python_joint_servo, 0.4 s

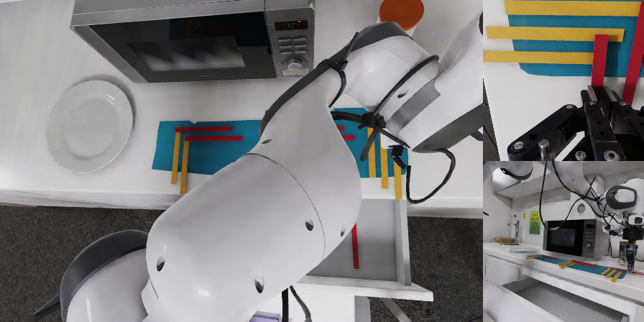R joints -8 26 -35 -101 17 123 40, 507 -407 29, -1 -2 -100, 100 2 -1, 11. Camera 293 -198 714, 20 21 -96, 5 -98 -20
arm.servo_j([-0.135, 0.462, -0.612, -1.767, 0.296, 2.141, 0.697])
arm.gripper.move(0.011)

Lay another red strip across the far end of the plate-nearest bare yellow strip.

arm.servo_j([-0.146, 0.505, -0.593, -1.718, 0.334, 2.126, 0.698])
arm.gripper.move(0.000)
